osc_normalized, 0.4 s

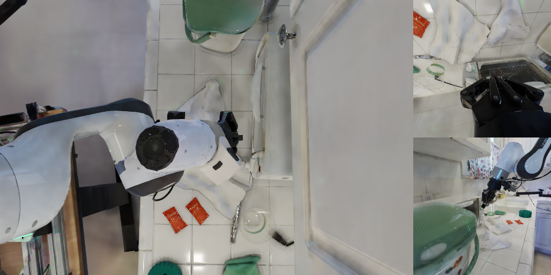R 616 74 160, 46 6 -88, 22 96 18, 2. Camera 528 6 954, 2 10 -99, 98 -18 0

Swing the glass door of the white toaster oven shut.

[-0.227, 0.053, 0.127, -0.003, 0.086, 0.018, -0.43]
